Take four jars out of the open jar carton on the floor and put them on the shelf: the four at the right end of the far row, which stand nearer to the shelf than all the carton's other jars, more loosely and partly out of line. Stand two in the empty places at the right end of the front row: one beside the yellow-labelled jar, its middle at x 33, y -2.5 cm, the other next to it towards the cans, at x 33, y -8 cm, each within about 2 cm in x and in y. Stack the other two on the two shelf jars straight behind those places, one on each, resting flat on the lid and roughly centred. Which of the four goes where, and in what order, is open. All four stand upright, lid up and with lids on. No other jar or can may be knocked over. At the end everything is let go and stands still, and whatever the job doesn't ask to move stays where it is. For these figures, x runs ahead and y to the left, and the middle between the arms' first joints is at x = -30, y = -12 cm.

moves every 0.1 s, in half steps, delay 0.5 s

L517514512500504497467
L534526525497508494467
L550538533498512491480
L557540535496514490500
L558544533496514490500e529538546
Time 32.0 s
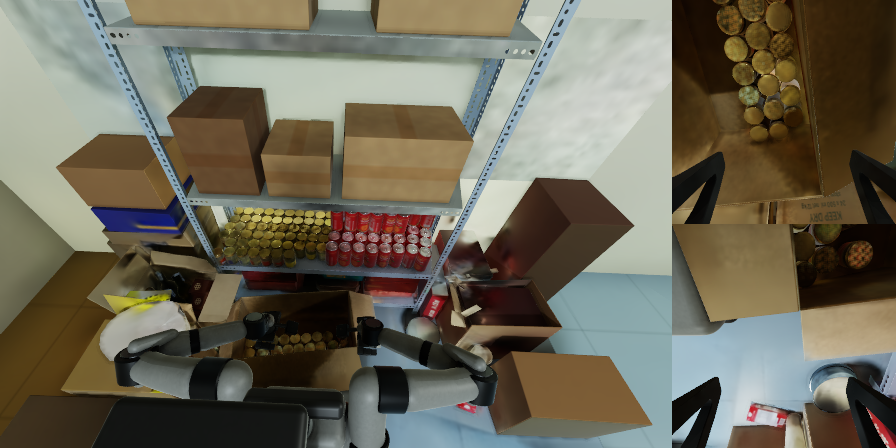C546 R534764351501600501504499600089e586676296 L445763356501600501494501400089e386678307

L539528521497510494500e523518531
L540524523499510493500
L550528533499512490500
L555540539499512490500
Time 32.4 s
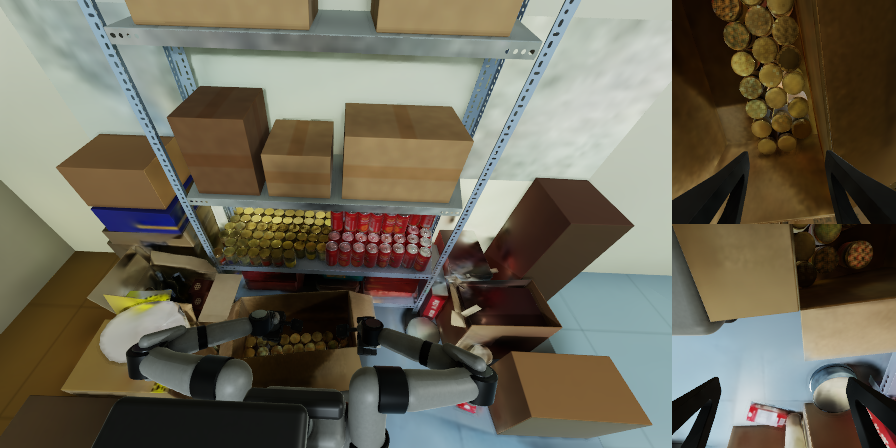C546 R534764351501600501504499600089e586676296 L451768360504600500489501401054e388682311

L543530520496510493500
L543528520496510493500
L547534530498512491500
L554540538498512491500
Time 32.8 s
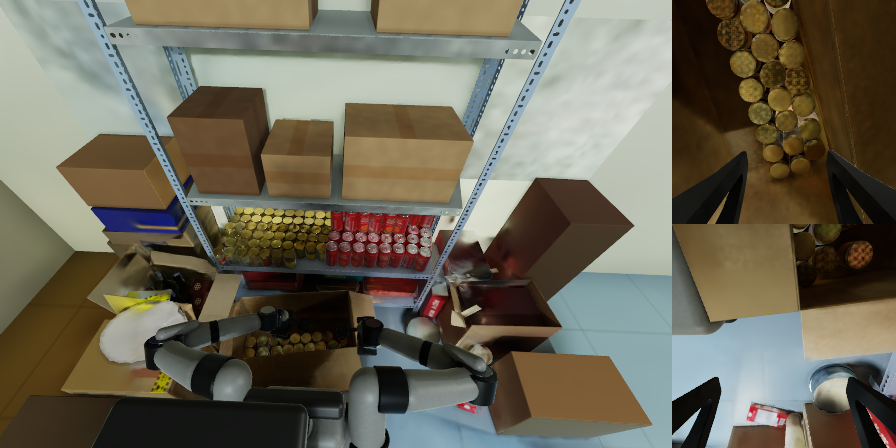C546 R534764351501600501504499600089e586676296 L460776367510599498482500402055e393689319

L542528516496510493500
L542528519498510491500
L549536526498512491500
L551546535496512493500
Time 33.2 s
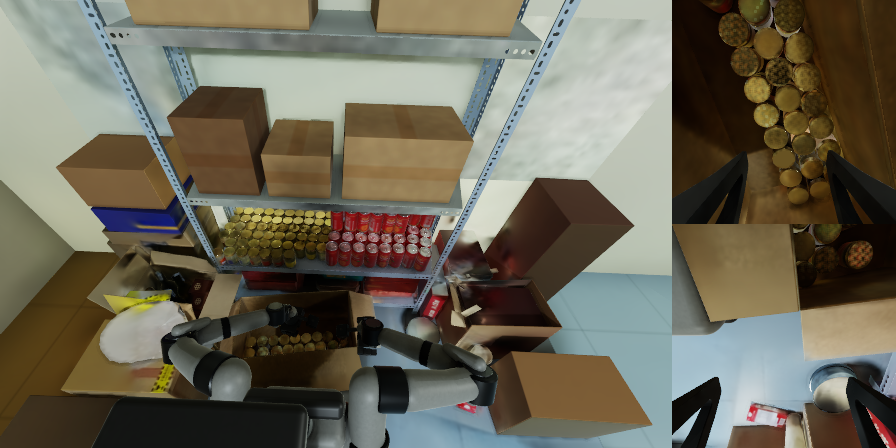C546 R534764351501600501504499600089e586676296 L467782372514599496476499403055e398696323

L543530514496510493500
L542532513499508493500
L543544514499510493500
L545560519496510493500
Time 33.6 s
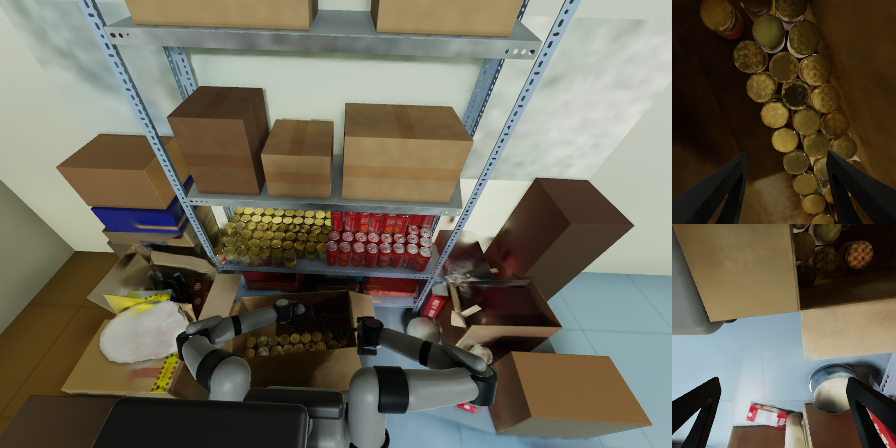C546 R534764351501600501504499600089e586676296 L476789378519598493469499405055e405704328

L539538507496510493500
L535540503497508494500
L538552503497510494500
L538562503497508494500
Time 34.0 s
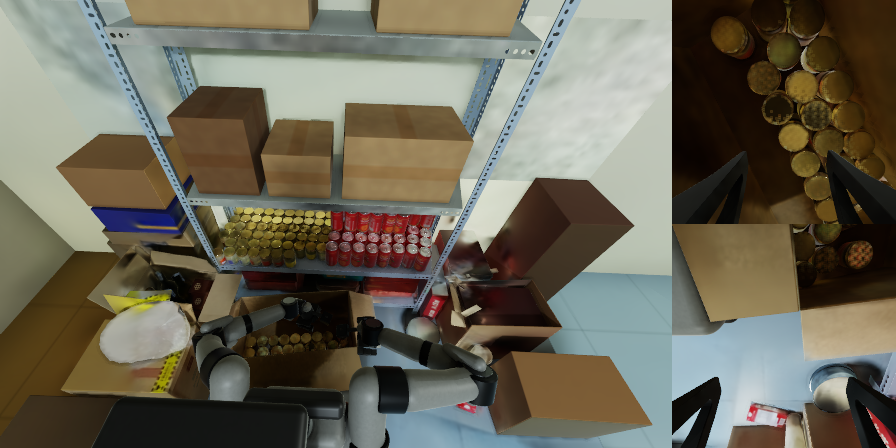C546 R534764351501600501504499600089e586676296 L483796382523597491464499407055e411710331

L534544496497506494500
L528534495499506496500
L521532502502504496500
L518532502
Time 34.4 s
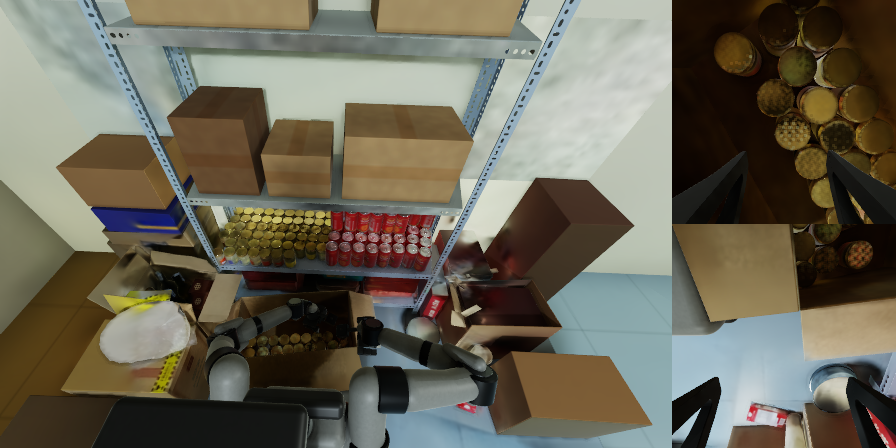C546 R534764351501600501504499600089e586676296 L490805384526596488459499409055e419717332

L517528495499504496500
L514522498
L513516502
L511512500
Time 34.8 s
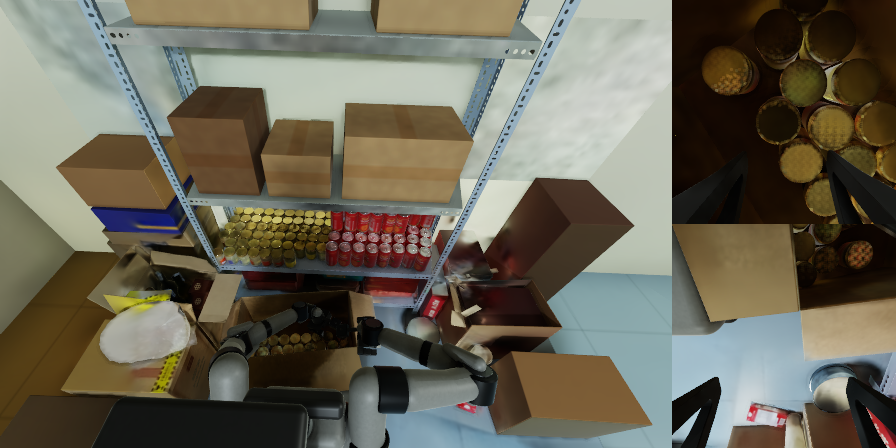C546 R534764351501600501504499600089e586676296 L495815384528595485455499411055e428723333

L510510499500502497500
L507510502
L506510503
L506510500501502499500
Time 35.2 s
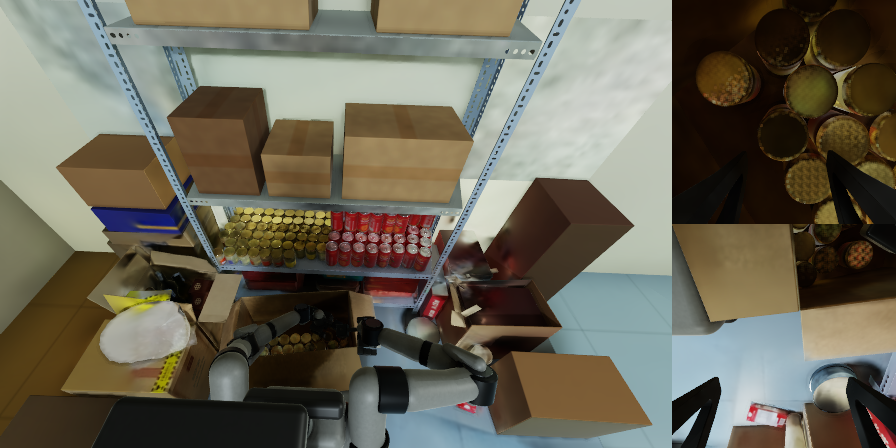C546 R534764351501600501504499600089e586676296 L497820383528594484454499411055e432725333

L507508502
L504506502
L504502502
hold
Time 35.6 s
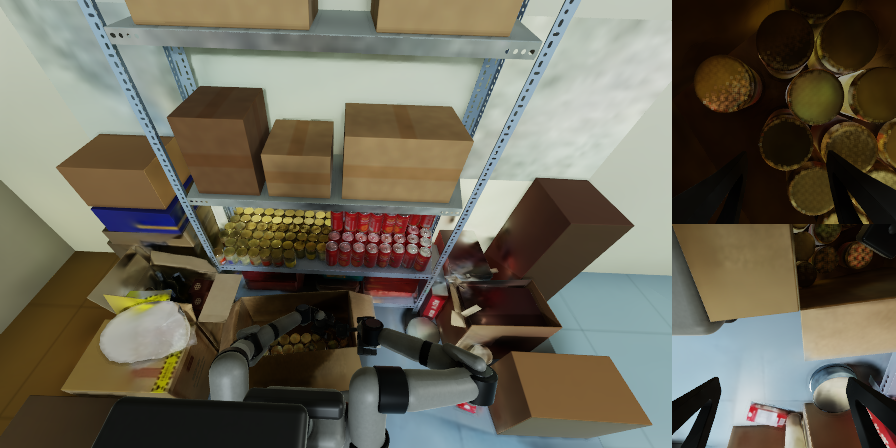C546 R534764351501600501504499600089e586676296 L498822383529594483454498411055e434726333

hold
hold
L501504501
L500508500
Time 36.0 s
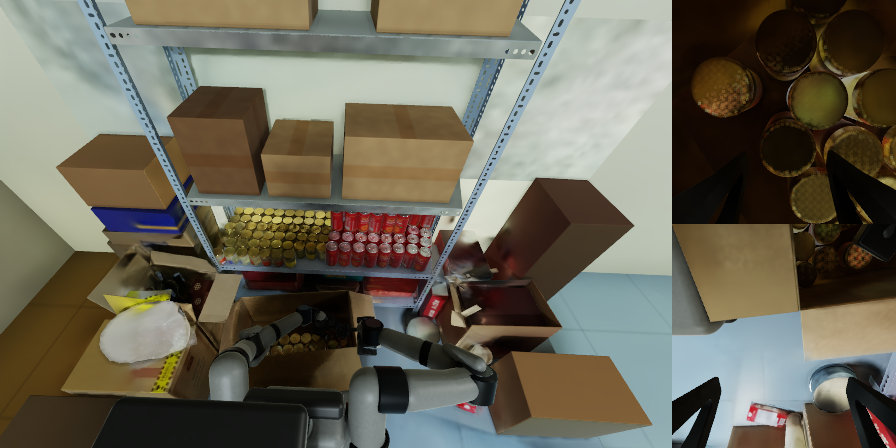C546 R534764351501600501504499600089e586676296 L499823383529594483453499412055e436726333

L501510499
L500508500
L501508499
L501508501501502499500
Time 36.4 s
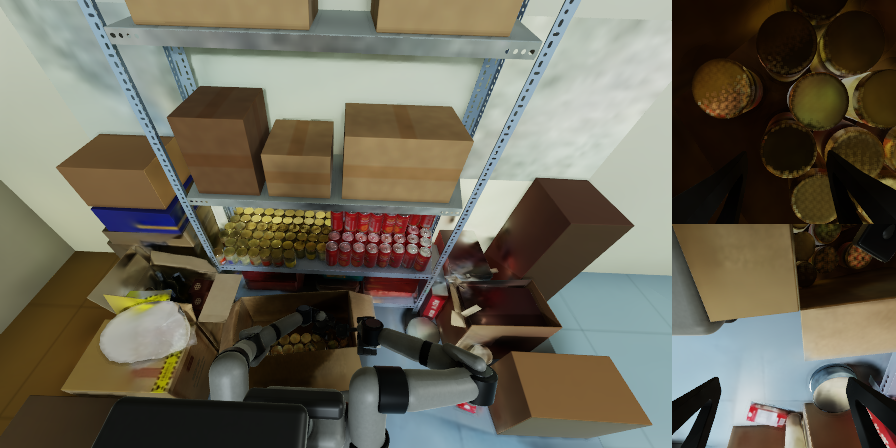C546 R534764351501600501504499600089e586676296 L499823383529594484453499412055e436727332

L501510499
L501508499
L501508499
L501508501
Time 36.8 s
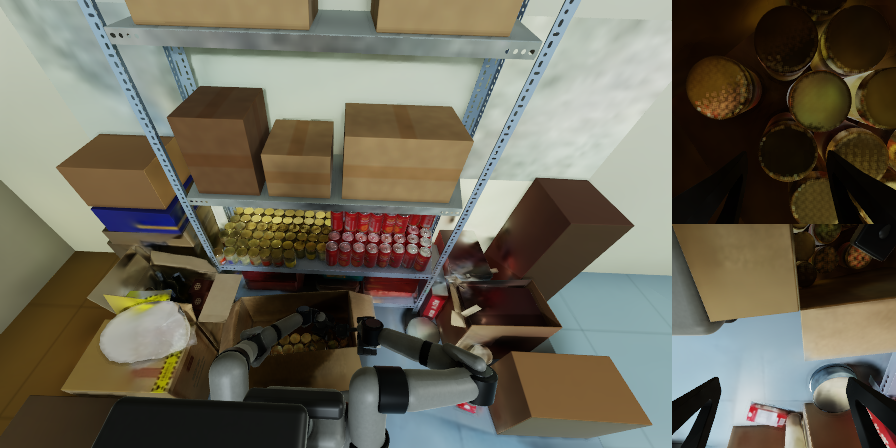C546 R534764351501600501504499600089e586676296 L499825383529594484453499412055e437727332

L501510501
L503508500
L504506499
L501508499
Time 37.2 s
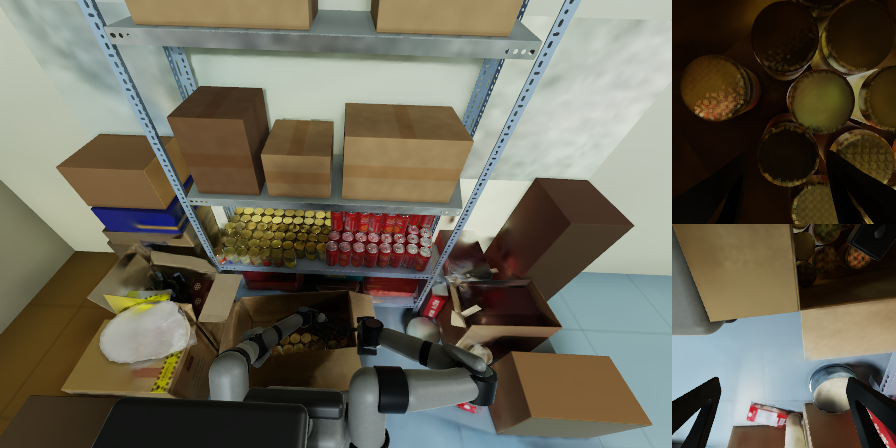C546 R534764351501600501504499600089e586676296 L499827383529594484452500412055e438728332

L501510499
L501508499
L503508500
L504508502
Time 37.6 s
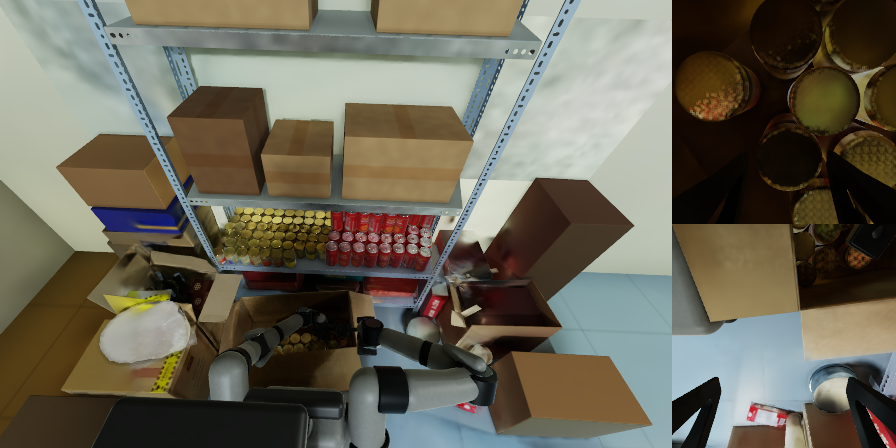C546 R534764351501600501504499600089e586676296 L499828383529594484452500412055e440728332

L501510499
L503508497
L501504499500500500474
L501500501500500500474
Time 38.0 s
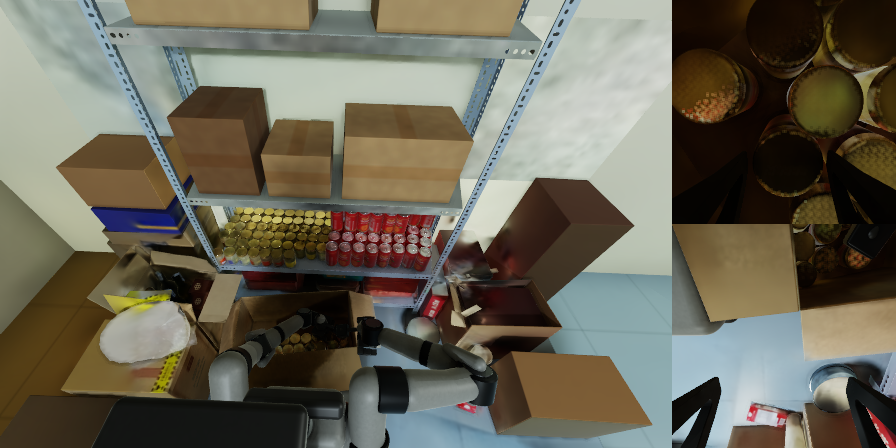C546 R534764351501600501504499600089e586676296 L499830383529594484452500412055e441729332

L501498501500500500482
L501498501500500500482
L500498500500502500482
L501500499
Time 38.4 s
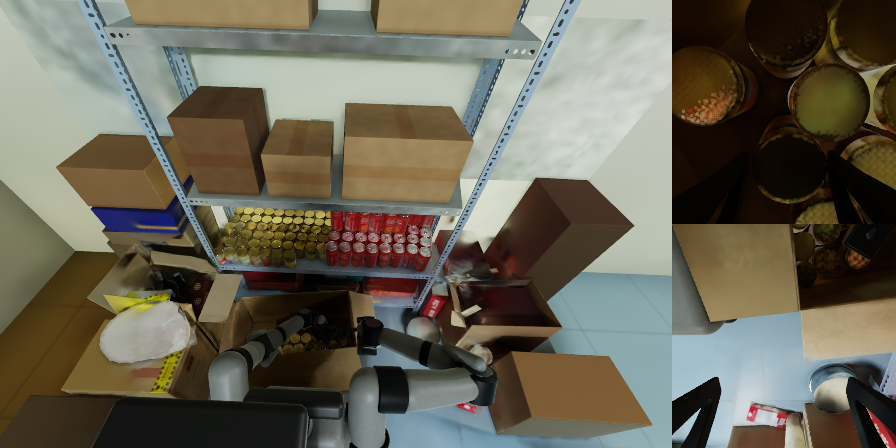C546 R534764351501600501504499600089e586676296 L499832383529594484453500412049e443729332

hold
hold
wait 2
L501492507
L502486511
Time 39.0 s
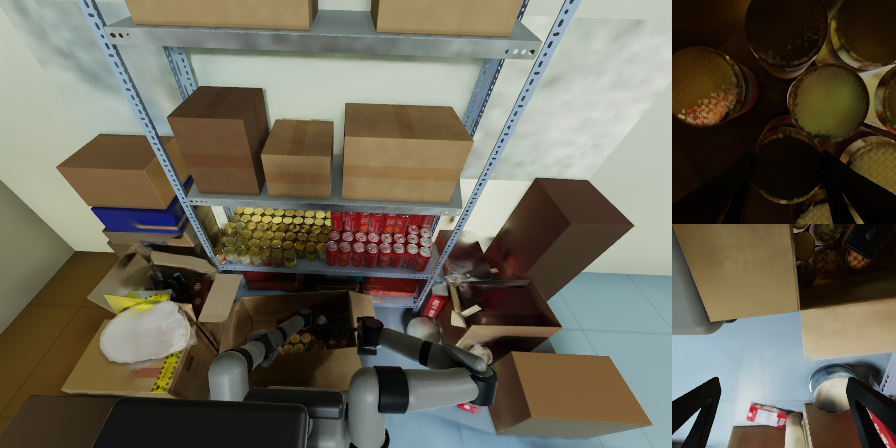C546 R534764351501600501504499600089e586676296 L499832383529594484452500412049e443729333

L505464520
L507444529
L506418536501490499490
L500406533501482499490
L489394529501478501490
L476392530500474503490
L472388531501470501490
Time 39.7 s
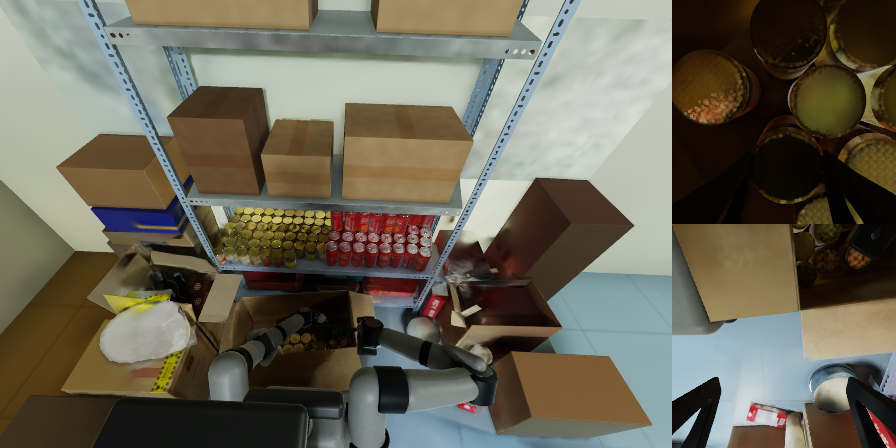C546 R534764351501600501504499600089e586676296 L500827385529594483451499413049e441727333

L472386531501468501490
L466388531501464501490
L462390530500462500490
L461386531500462500490
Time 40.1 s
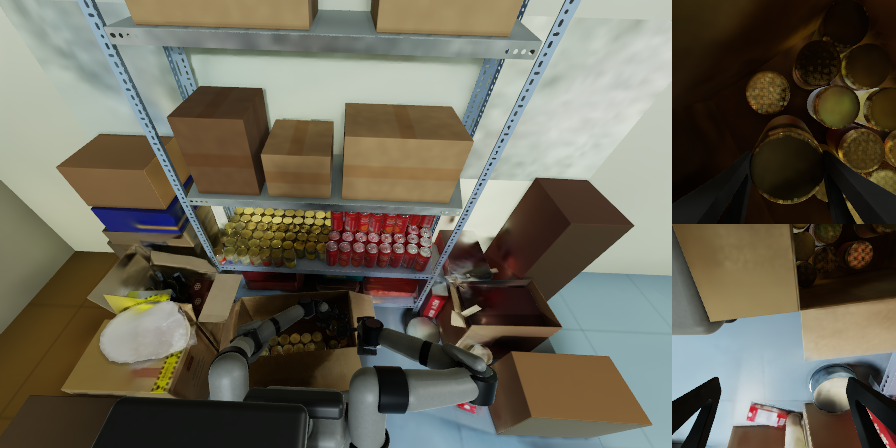C546 R534764351501600501504499600089e586676296 L503809390533593487462500407049e433722335

L462386535503462500490
L465384533503462500490
L468386530503462500490
L466386531503462500490
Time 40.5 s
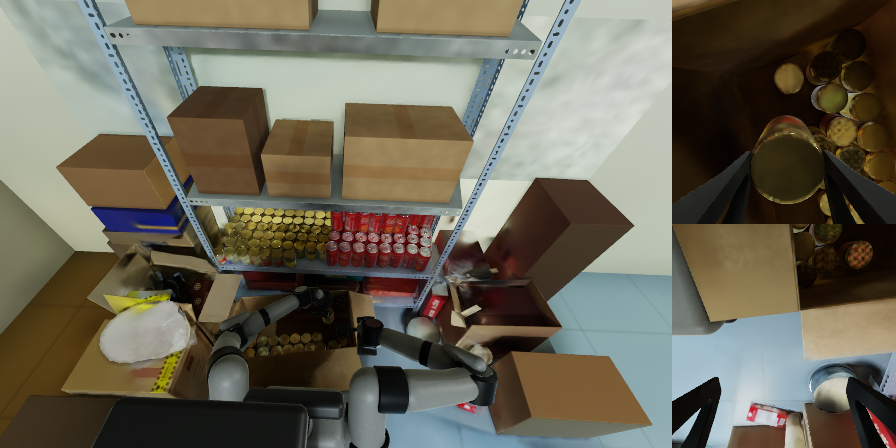C546 R534764351501600501504499600089e586676296 L497785395536593494487499401049e422713336

L466386531503464500490
L470398536503462500490
L476410542503460500490
L483436549501460499490
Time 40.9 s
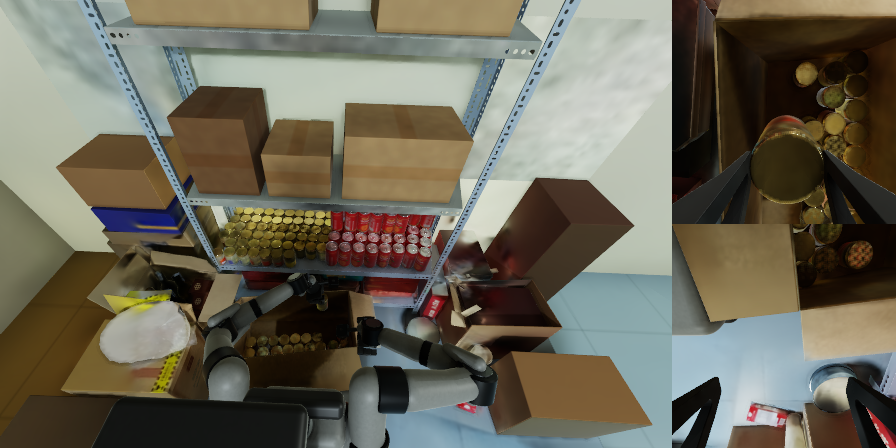C546 R534764351501600501504499600089e586676296 L491763401536593504514499401049e417705337

L497452552500464497490
L498476557500464500490
L502488552501468501490
L507494543501476499490
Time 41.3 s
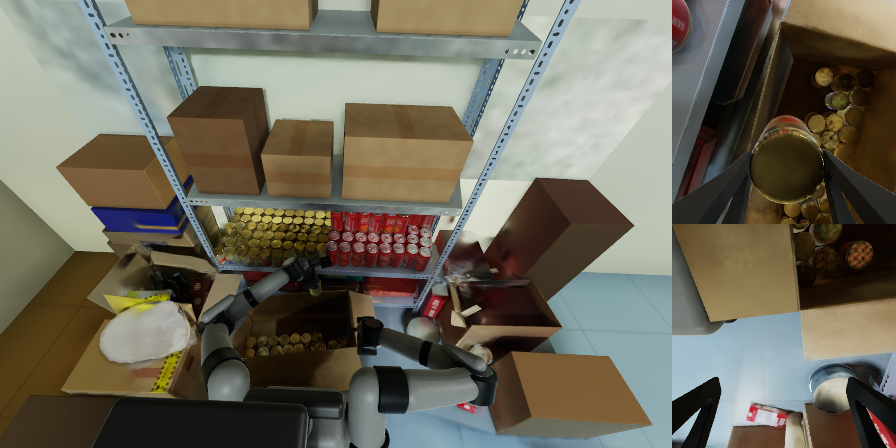C546 R534764351501600501504499600089e586676296 L484745407533593513537500407049e417699338

L506494521501488499490
L501498518500488500490
L496502522499486501490e524486508
L498500524501486501490e524484508
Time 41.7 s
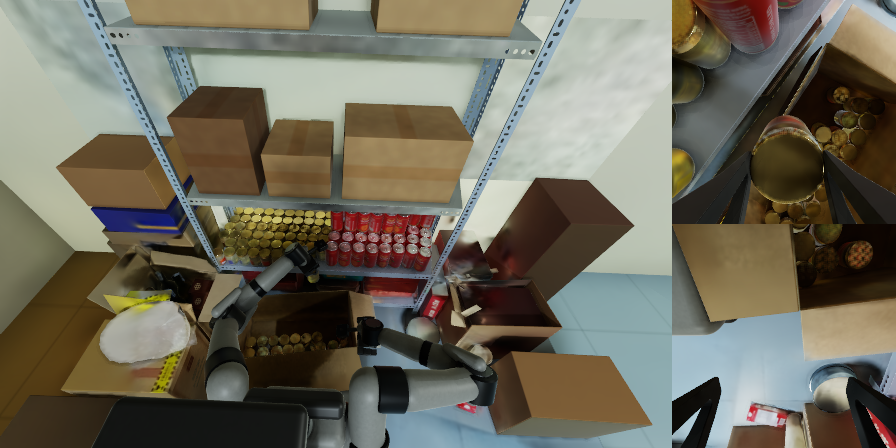C546 R534764351501600501504499600089e586676296 L482738419529593523562500421049e425697342

L504492519503490500490
L505488517503492500490
L508490514
L501494513501494501490
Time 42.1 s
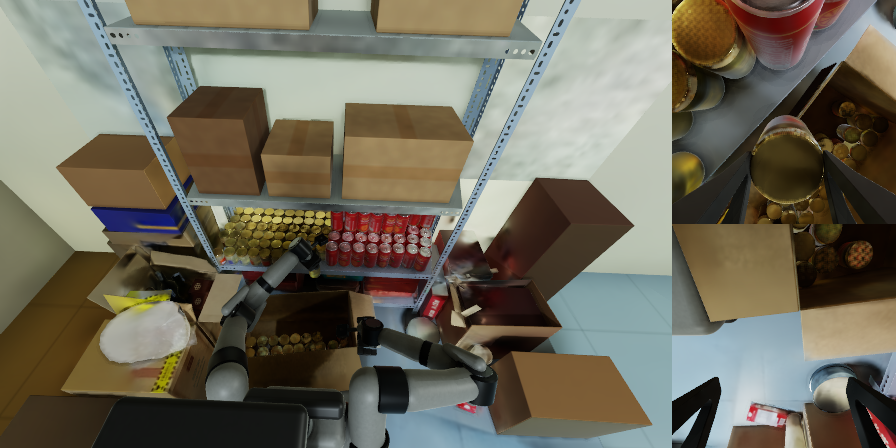C546 R534764351501600501504499600089e586676296 L483738423528593525568499427049e431698344

L498492515503494500490
L499494514503494500490
L500496511501494501490
L500494508
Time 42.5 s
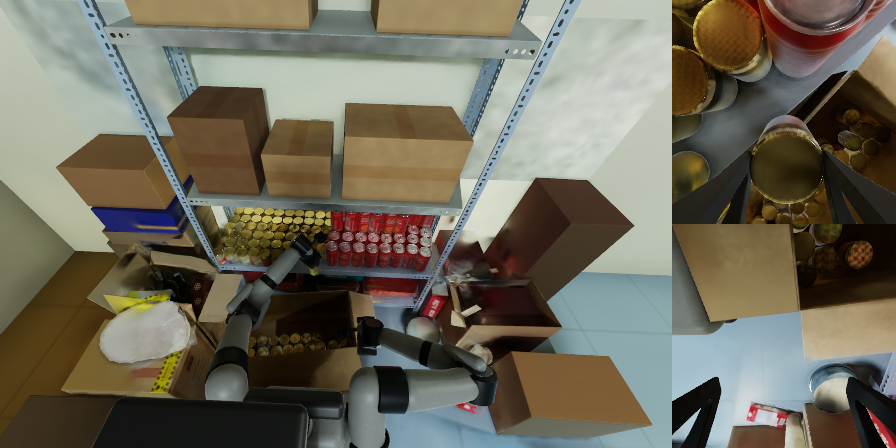C546 R534764351501600501504499600089e586676296 L483739427526593526573499432049e435696345

L501492504
L498490504
L498492504
L497496503
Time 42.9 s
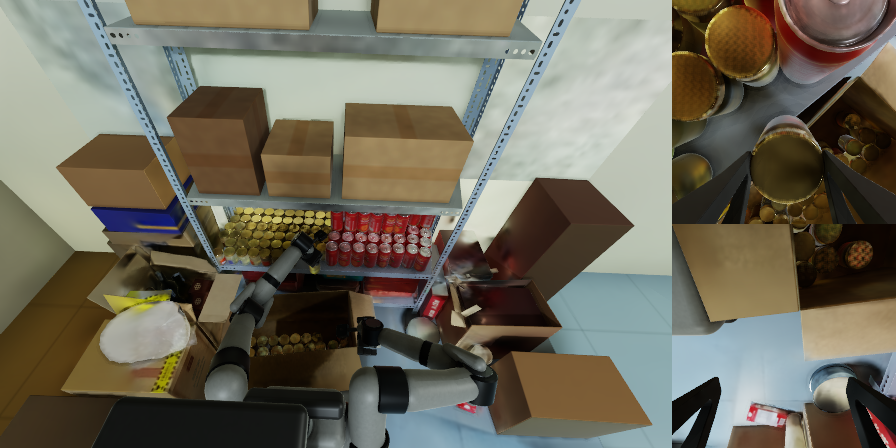C546 R534764351501600501504499600089e586676296 L483739429525593527576499435049e438696346

L497498503
hold
hold
hold
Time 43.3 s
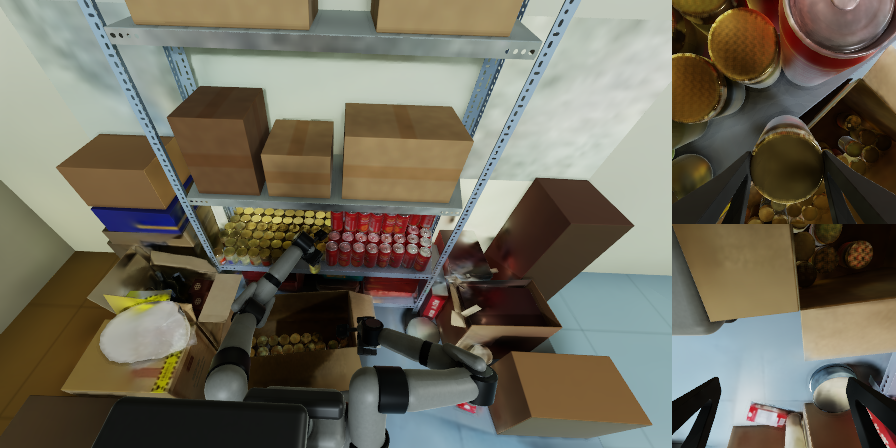C546 R534764351501600501504499600089e586676296 L483739429524593528576499435049e439695346

hold
hold
L500500503
L501502507
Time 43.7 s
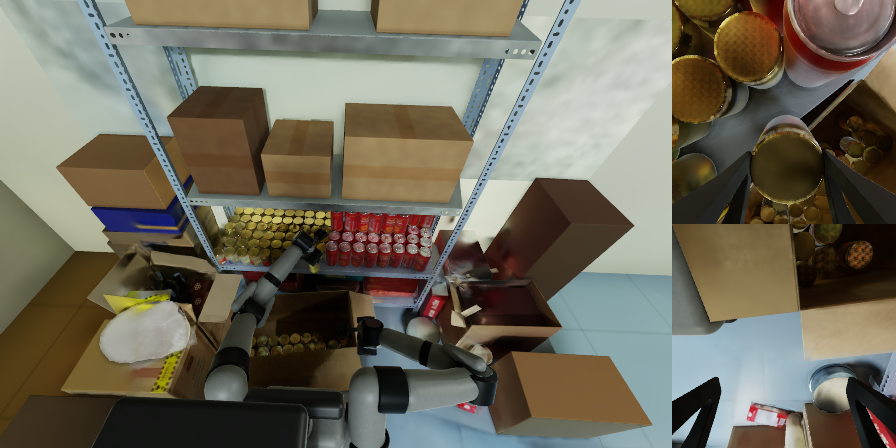C546 R534764351501600501504499600089e586676296 L483738430524593528576500435049e439695346

L501502510
L503502506
L504500507
L504502507
L502502509
L503502506e503478500
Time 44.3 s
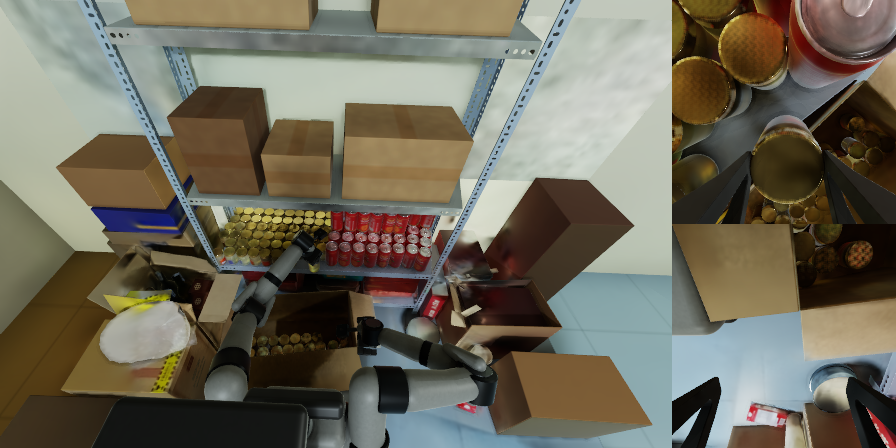C546 R534764351501600501504499600089e586676296 L482739431523593529577501436049e440694346

L504500507e504474502
L500498508
L498502510
L503504506
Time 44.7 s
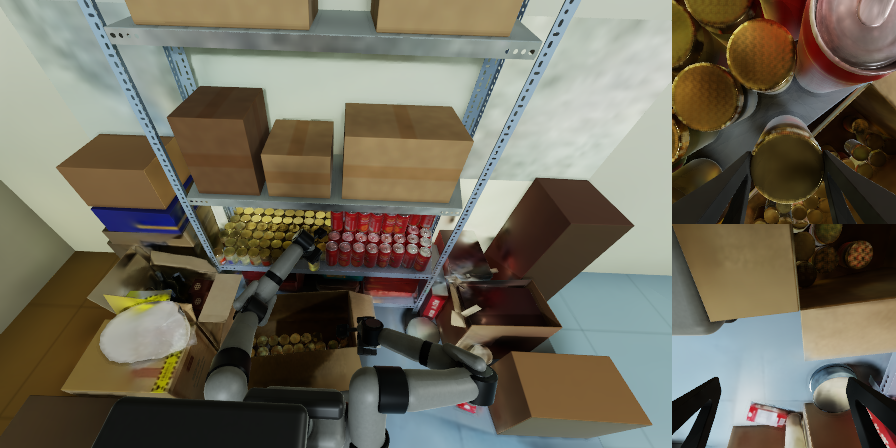C546 R534764351501600501504499600089e586676296 L482739433523593529577501436049e441692346

L504504504
L505504506
L504504507e511478500
L503504503e507480499
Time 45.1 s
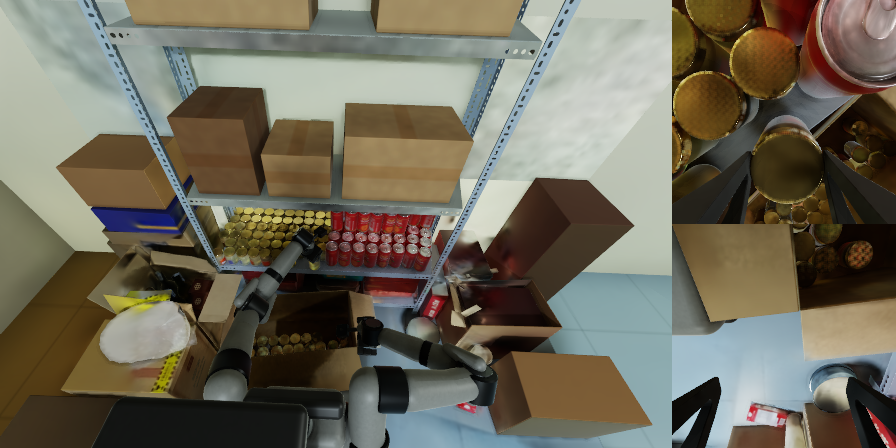C546 R534764351501600501504499600089e586676296 L482739434524593529577500436049e442689347

L503504500
L503506500
L503512500
L503512500
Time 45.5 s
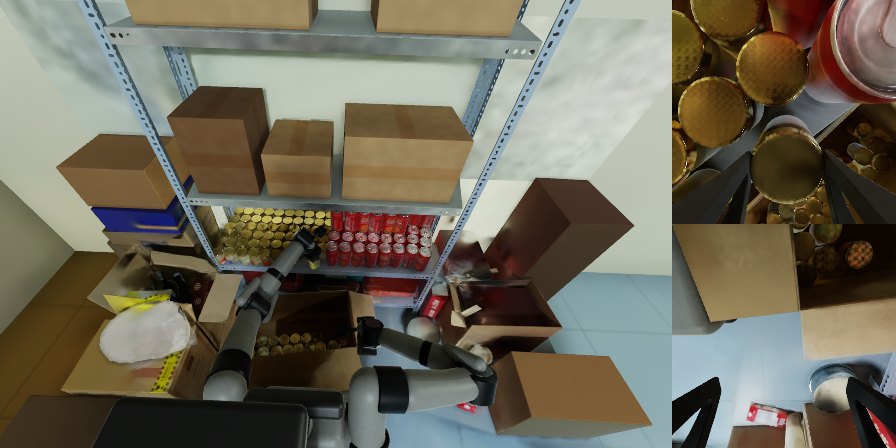C546 R534764351501600501504499600089e586676296 L482741436524593529577500436049e444688347

L503514497
L499514499
L499514499
L500512497
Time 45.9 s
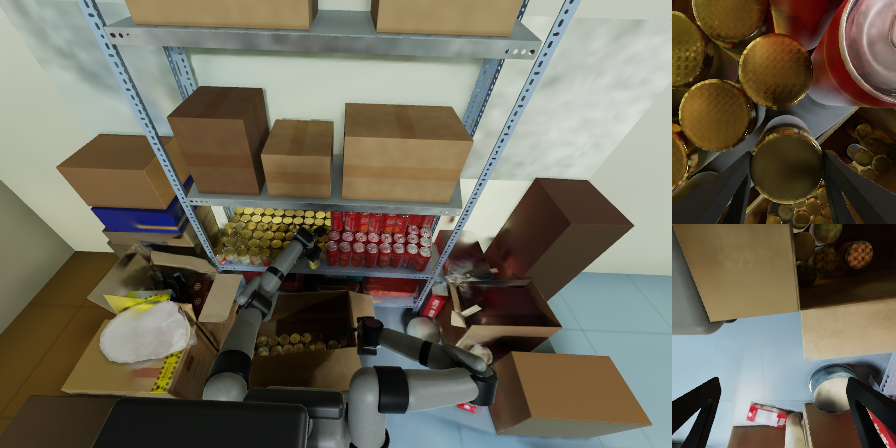C546 R534764351501600501504499600089e586676296 L483741436524593529577500436049e445686347

L500508497e499494499
L499510496e499494499
L496510496
L494510497
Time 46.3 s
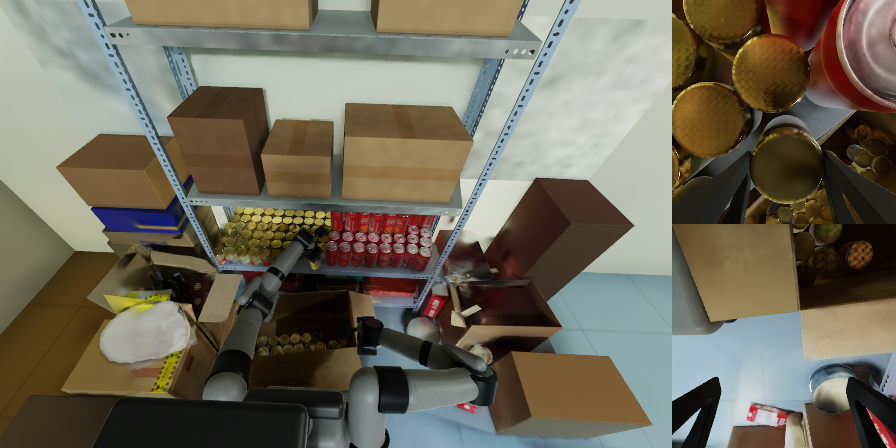C546 R534764351501600501504499600089e586676296 L483742436524593529576500435049e445686347

L499506496
L500506497
L500506497
L500506497
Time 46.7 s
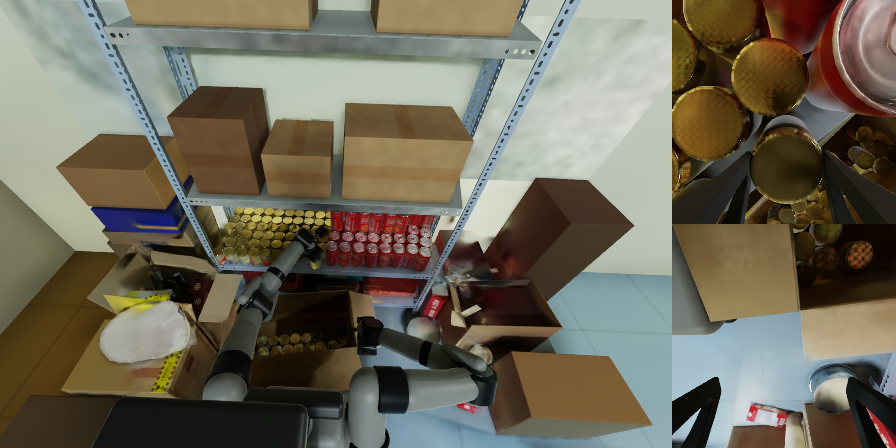C546 R534764351501600501504499600089e586676296 L484742437524592529576501435049e446686347

L497506497
L499506499
L500504497
L499504499
L500504497499500499514
L501504499499500499511
L501504499499500499509
hold
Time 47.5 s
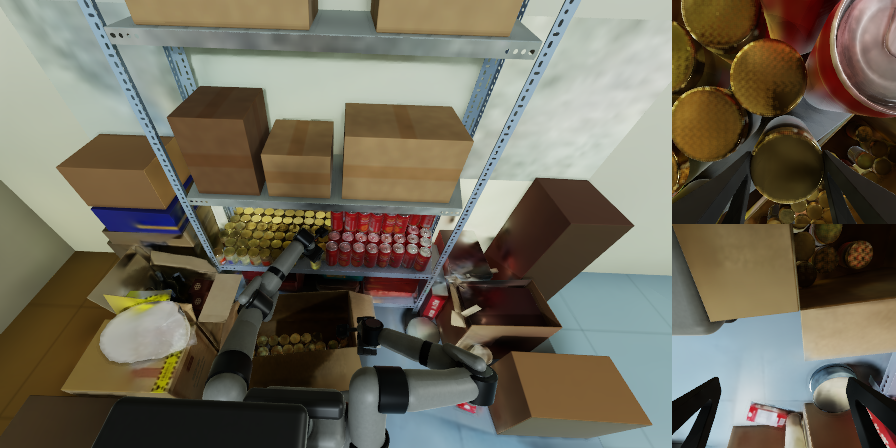C546 R534764351501600501504499600089e586676296 L484742437524592529576501435049e446686347

L503492503
L501494501
hold
hold
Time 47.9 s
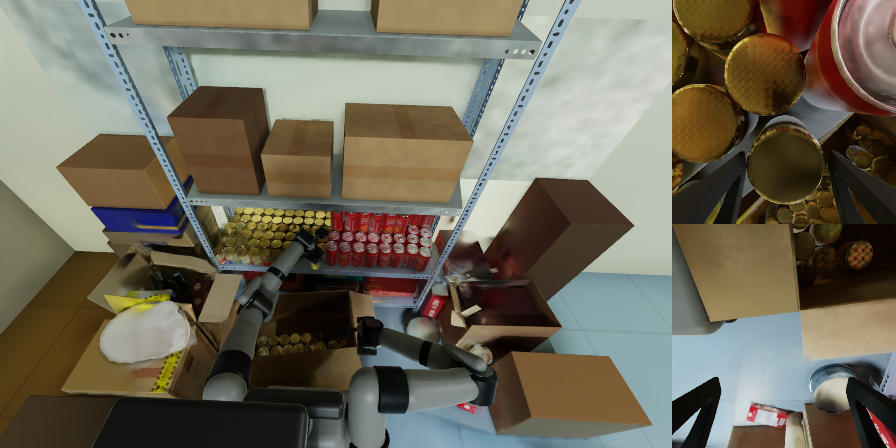C546 R534764351501600501504499600089e586676296 L483744436524593528576500435058e446686347

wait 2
L497490497
L493484493
L486472485
L478464482
L480472467501510504500
L483486453501522504500
L485502437500530503500e419488480
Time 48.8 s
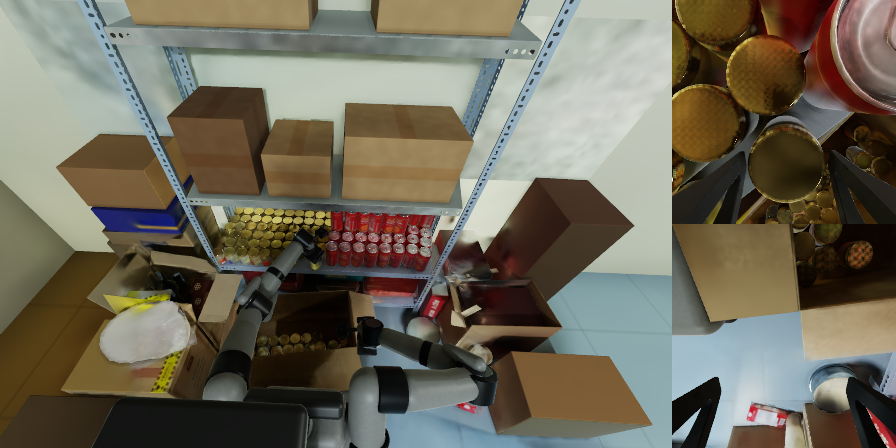C546 R534764351501600501504499600089e586676296 L484742436526592529576499435058e444686347

L480514431497534503500e419480474
L480522440501536504500
L488526443501538501500
L493522466501522501500
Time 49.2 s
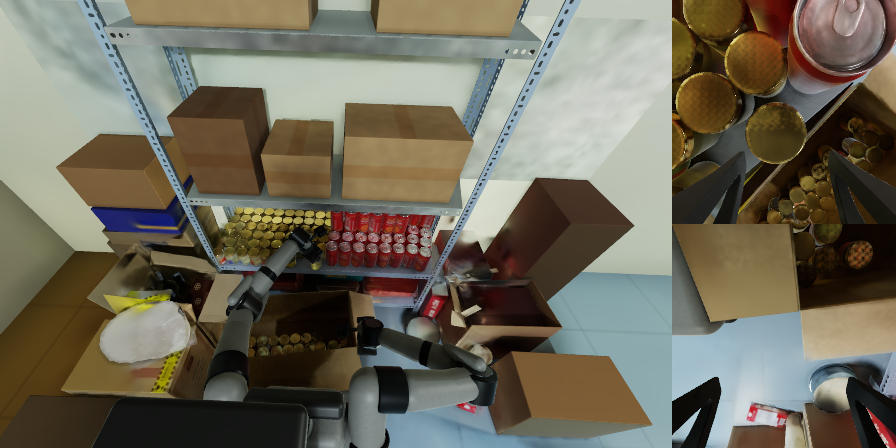C546 R534764351501600501504499600089e586676296 L484734429528592528569501428058e434685345

L491536473500518503500
L497550470501524501500
L497554465499526501500
L496558469499522501500
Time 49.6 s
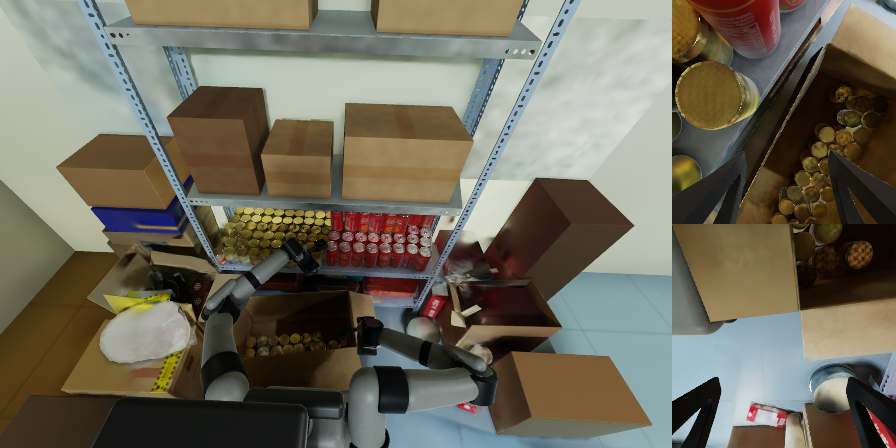C546 R534764351501600501504499600089e586676296 L482739417532593519551500414058e422684341

L498560472501524501500
L503566468500526500500
L501572463499526501500
L500570467499526501500
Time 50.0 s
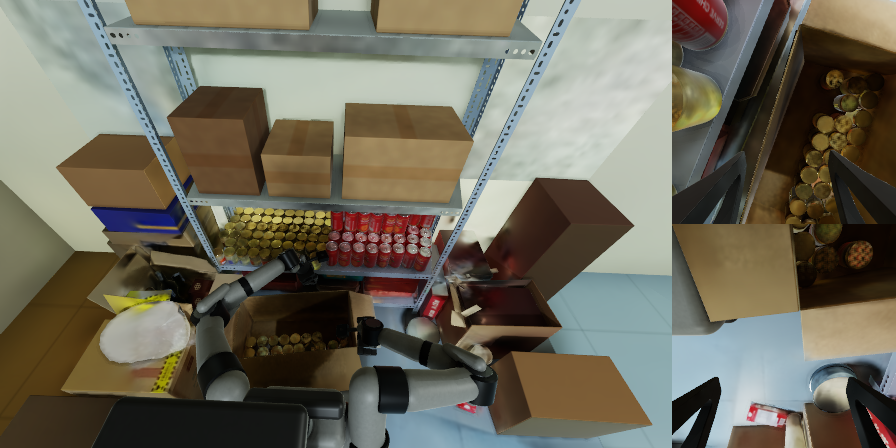C546 R534764351501600501504499600089e586676296 L482748409535593512533500406058e415685338

L503566468499526501500
L503568468499526501500
L498572469500524503500
L500572467499524501500
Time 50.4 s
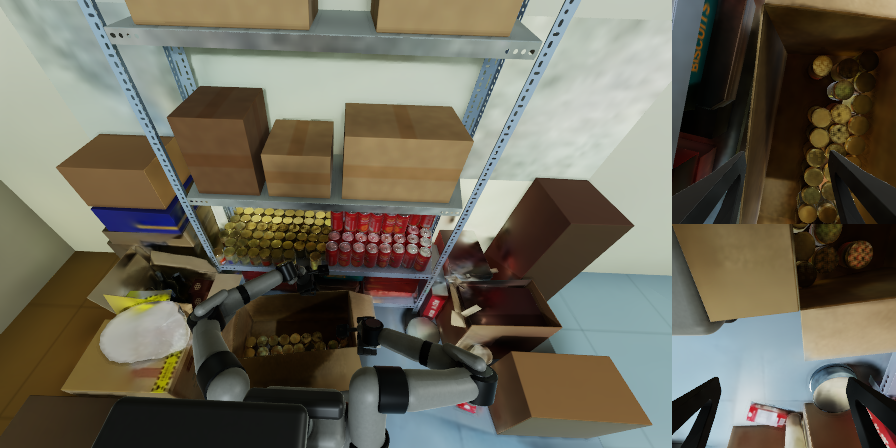C546 R534764351501600501504499600089e586676296 L482758404536593508518501402058e413688336

L501572469499524501500
L501572472499524501500
L507572469500524500500
L508548476500516500500
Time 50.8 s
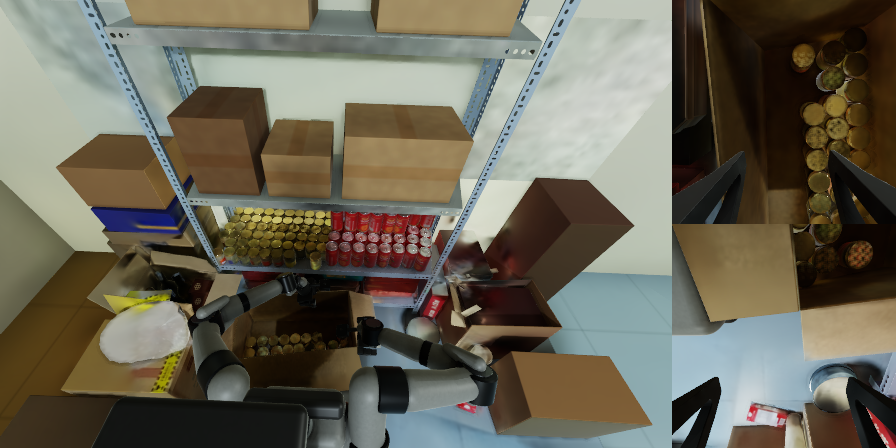C546 R534764351501600501504499600089e586676296 L483773396536593500497501400058e412693335

L506550480499514501500
L506560486500516500500
L508574479500518500500
L506554480497512500500
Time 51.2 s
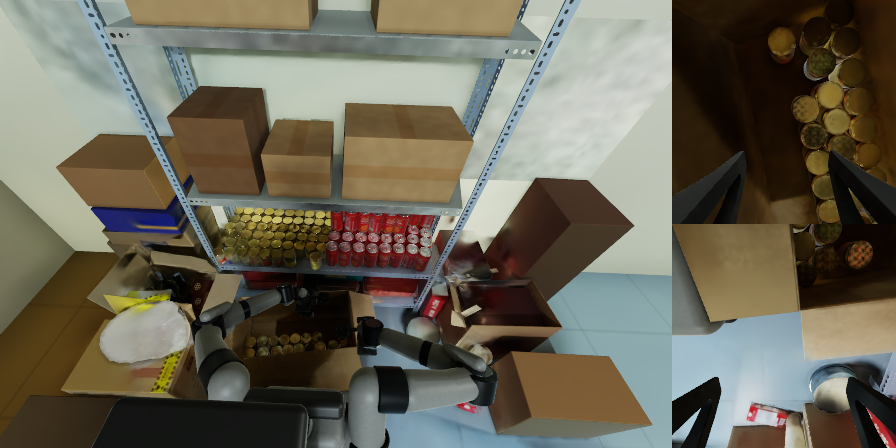C546 R534764351501600501504499600089e586676296 L482785392534594495483501402058e412698335

L509552483497510500500
L510560490500510500500
L512570489501510499500
L512554486500508500500
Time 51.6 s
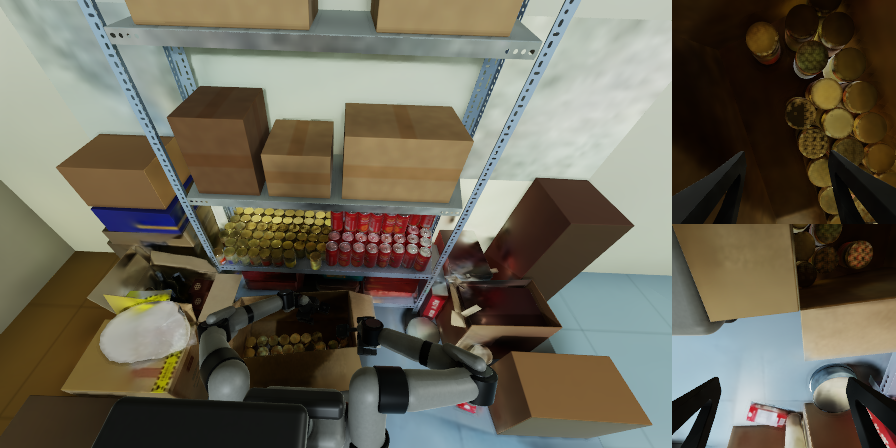C546 R534764351501600501504499600089e586676296 L483798388533594491470501405058e415704335

L510544490500506500500
L511536500
L508534500501504499500
L510532493
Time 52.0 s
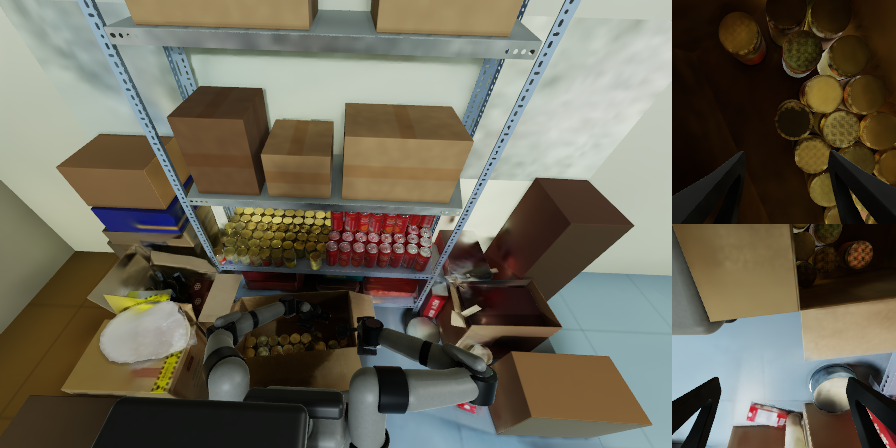C546 R534764351501600501504499600089e586676296 L484810385531594487463499407058e420710335

L510526499
L510520502503502497500
L507516502
L506512500
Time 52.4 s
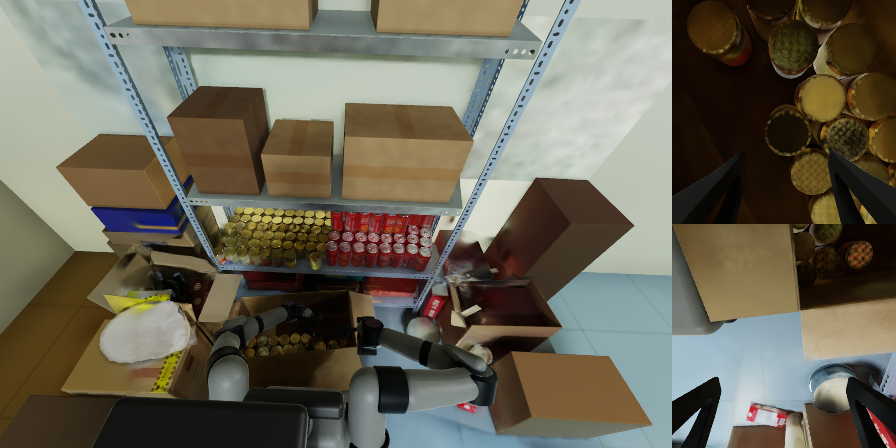C546 R534764351501600501504499600089e586676296 L484818383530594485460498409058e424715334

L506510503
L506510503501502499500
L506512503
L506512500
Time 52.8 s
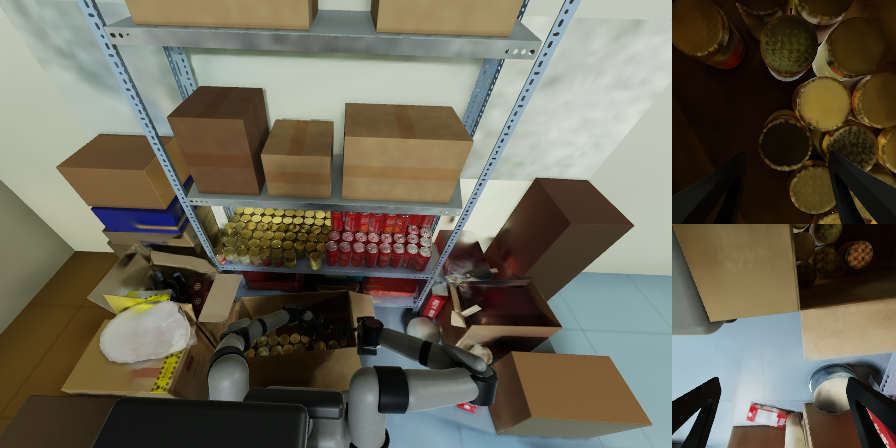C546 R534764351501600501504499600089e586676296 L485822382531594484458499409058e427718334

L504508499
L504502502
L504500504
L504500504
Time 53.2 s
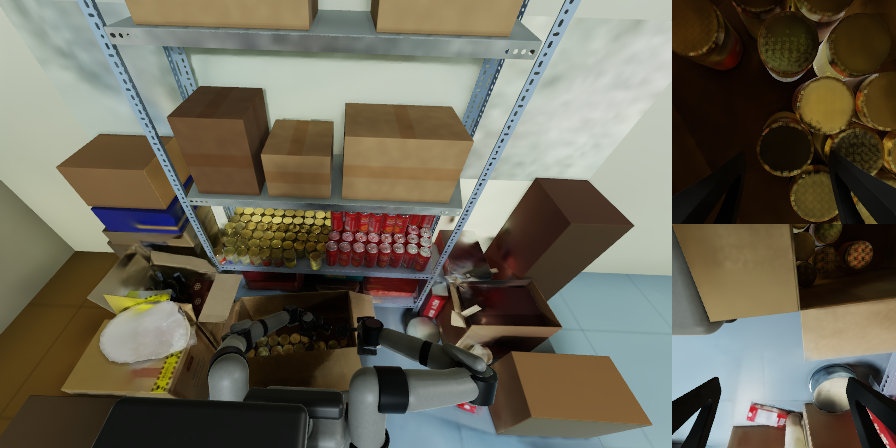C546 R534764351501600501504499600089e586676296 L485824382531594484457499410058e428719334

L503500503
hold
hold
hold
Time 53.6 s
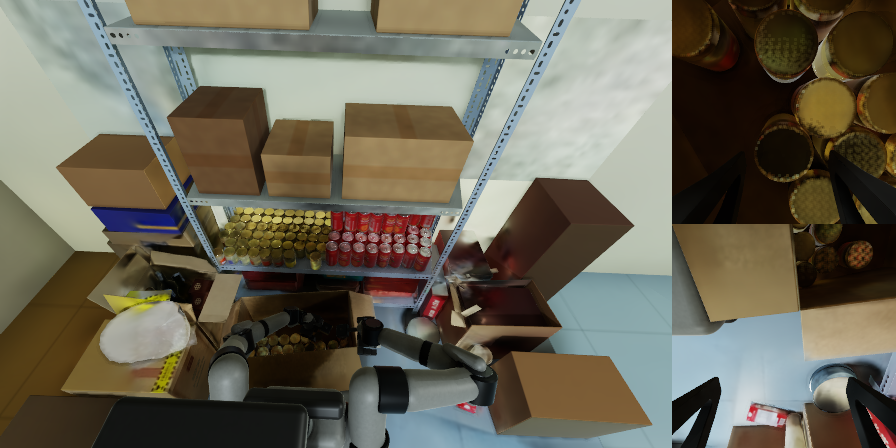C546 R534764351501600501504499600089e586676296 L486825382531594484457499410058e429720334

hold
L501504501
L500508503
L501510501
